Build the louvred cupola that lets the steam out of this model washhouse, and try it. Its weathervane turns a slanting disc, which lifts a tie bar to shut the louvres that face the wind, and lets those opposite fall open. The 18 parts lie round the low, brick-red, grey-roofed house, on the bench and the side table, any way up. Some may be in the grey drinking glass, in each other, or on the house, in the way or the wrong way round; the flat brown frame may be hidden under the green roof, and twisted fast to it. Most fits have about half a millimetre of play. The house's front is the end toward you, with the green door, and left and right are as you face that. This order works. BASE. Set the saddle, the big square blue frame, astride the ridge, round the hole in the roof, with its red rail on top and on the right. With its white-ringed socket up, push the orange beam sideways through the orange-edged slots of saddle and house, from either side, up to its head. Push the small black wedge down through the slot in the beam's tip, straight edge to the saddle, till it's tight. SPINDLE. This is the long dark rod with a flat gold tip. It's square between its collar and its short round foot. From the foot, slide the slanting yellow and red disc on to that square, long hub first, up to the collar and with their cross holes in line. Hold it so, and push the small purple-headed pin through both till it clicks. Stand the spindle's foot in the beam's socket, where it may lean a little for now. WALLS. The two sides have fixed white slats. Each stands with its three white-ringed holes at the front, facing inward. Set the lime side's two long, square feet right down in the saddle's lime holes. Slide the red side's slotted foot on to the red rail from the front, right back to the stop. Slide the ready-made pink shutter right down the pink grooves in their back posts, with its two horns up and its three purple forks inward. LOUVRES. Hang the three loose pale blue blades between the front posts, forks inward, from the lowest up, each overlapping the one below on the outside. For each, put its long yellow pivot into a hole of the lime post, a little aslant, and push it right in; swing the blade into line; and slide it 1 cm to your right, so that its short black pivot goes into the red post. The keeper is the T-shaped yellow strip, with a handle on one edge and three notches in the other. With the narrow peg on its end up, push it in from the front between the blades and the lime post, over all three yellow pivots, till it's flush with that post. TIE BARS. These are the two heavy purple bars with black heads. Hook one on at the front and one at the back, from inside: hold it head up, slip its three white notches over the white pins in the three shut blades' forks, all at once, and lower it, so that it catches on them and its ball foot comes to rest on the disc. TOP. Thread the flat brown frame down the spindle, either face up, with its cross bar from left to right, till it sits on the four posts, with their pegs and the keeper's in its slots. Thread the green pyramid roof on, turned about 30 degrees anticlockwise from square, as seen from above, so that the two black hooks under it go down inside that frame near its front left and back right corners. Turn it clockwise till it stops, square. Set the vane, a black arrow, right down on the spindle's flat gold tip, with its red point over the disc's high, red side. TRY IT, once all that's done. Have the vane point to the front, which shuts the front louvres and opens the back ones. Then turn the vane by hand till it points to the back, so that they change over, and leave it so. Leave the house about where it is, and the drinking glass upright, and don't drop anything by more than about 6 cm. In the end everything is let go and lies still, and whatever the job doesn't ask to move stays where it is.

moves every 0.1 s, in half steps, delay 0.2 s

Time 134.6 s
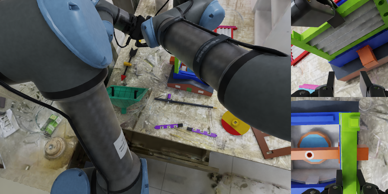C565 R523670384499600500405499532017 L500669395573568500451552430032

R500504500
R500504500
R500504500
R500504500
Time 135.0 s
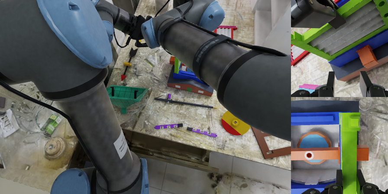C565 R523671384499600500405499532017 L500669395573568500451552430032

R500504500
R500500500
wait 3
R500500500500500500516
R500500500500500500516
R500500500500500500516
R500500500500500500508
hold
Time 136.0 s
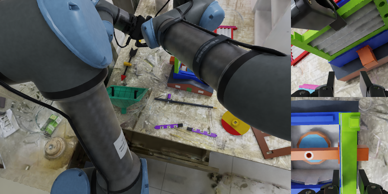C565 R523671384499600500405499532033 L500669395573568500451552430032

hold
R500490500 L505482507492494504500
R500478500 L511464512483488505500
R501464498 L519440518474480507500
R502454501 L523430519468476508500
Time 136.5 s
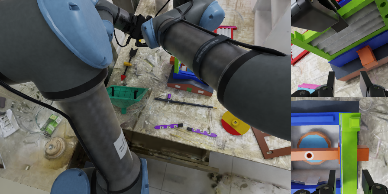C565 R523670383499600499405499532033 L501667396572569499453548426032

R509464492502504504500 L523442519473478509500
R515474484505508507500 L519460515478482508500
R520484478505510509500 L516474512482486506500
R517486482505506507500 L513478510483488505500
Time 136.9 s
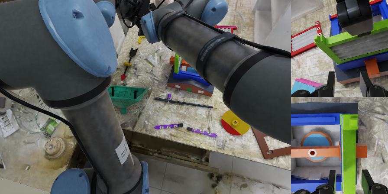C565 R525664382497600500406497534033 L504657399569572496462532413032

R518492484504506508500 L513486510488490503500
R519496479504508508500 L511494506489492504500
R523498477505510509500 L511496506489492504500
R522498476505510509500 L511496506489492504500
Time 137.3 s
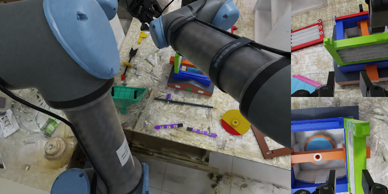C565 R528663378492600503408492538033 L506654401567574495468523408032

R520498478505510509500 L509496507489490504500
R520498478505510509500 L511496509491490505500
R515498484505506507500 L509496505493494502500
R515498484505506507500 L509498505493494502500
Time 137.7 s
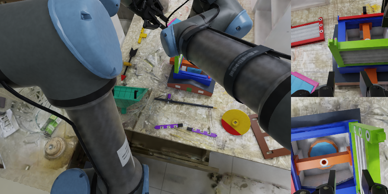C565 R532664374487599507411485544033 L508654402566575493473515405032

R517498482505508507500 L509498505492492504500
R523498477504510508500 L511498506491490505500
R523498477505510509500 L511498506492492504500
R522498476505508509500 L509498507490492503500
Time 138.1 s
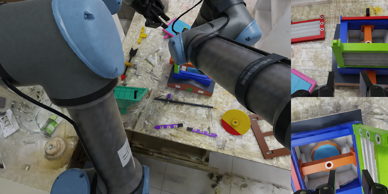C565 R535664371484598510414481547033 L509653403564576493478510403032

R522498476505508509500 L511498506489490504500
R515498484503506505500 L509498505492492504500
R515498484505508507500 L509500505492494504500
R518498481505508507500 L509500507492494504500
